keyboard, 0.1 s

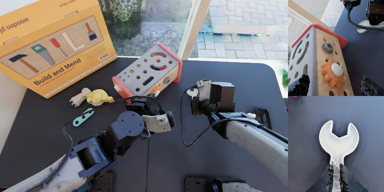R 212 591 231, -9 80 60, 98 -2 18, 10. L 22 448 163, 53 42 74, 33 70 -64, 61. Camera 614, -2 92 39, 100 3 0

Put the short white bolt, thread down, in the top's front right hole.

R> d1 r8 w1 x1 L> d5 r6 w3 k3 l3 x2
